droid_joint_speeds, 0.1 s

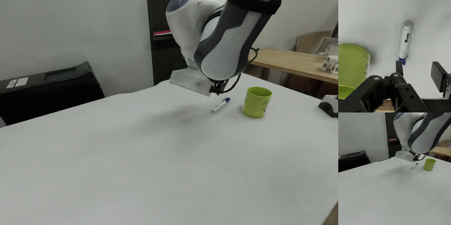R joints 32 45 -33 -109 -25 150 106, 648 -71 106, 14 -56 -82, 97 25 -1, 38. Camera 270 362 389, 70 -44 -57, -55 -84 -2

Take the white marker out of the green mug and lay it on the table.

done
